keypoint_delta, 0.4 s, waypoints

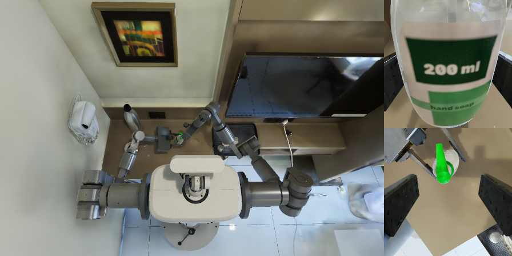R -9 1218 579, -32 94 11, 56 9 82, 60. L -52 1357 594, 87 47 13, 7 15 -99, 66. Camera 1461, 2 89 45, 100 -2 0

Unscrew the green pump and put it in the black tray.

R475565499502499503498499495 L499498502497495536502504468
